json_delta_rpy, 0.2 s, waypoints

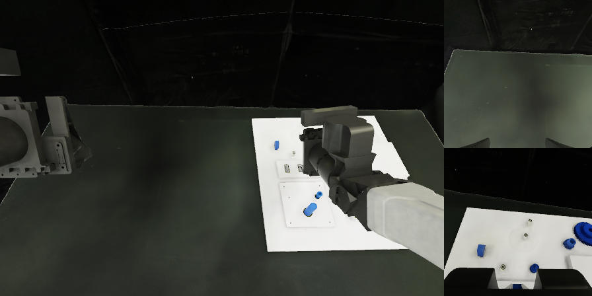R 426 -221 64, 81 -5 -58, 2 -99 12, 10. L 330 253 234, 75 0 -67, 1 -100 1, 73. Camera 136 -12 539, 56 1 -83, 0 -100 -2

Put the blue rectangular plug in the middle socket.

{"right": {"position": {"x": -7.2, "y": 1.5, "z": 1.1}, "rotation": {"roll": 0.0, "pitch": -0.5, "yaw": -0.7}, "grip": 0.00}, "left": {"position": {"x": 0.0, "y": 0.1, "z": -0.2}}}
